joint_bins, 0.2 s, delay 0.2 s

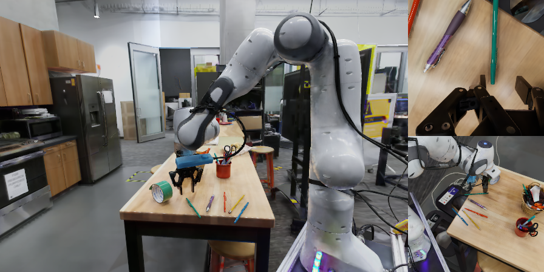R joints 14 3 -5 -139 -2 145 40, 489 75 54, 1 -2 -100, 49 87 -1, 44. Camera -63 636 440, 62 -76 -19, -78 -63 -1

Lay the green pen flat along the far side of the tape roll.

127 131 128 127 130 131 127 131
